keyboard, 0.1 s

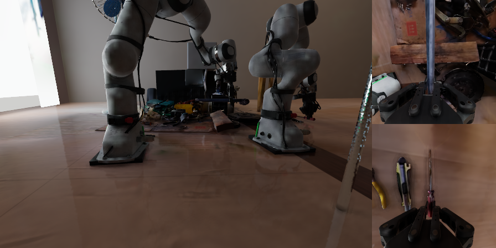R 875 221 1119, 20 98 -1, 97 -20 13, 16. L 285 92 1032, 8 100 -6, 11 5 99, 21. Camera 245, 0 23 97, 100 0 0

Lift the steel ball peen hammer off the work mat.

R> f1 x16 L> a1 f1 x20
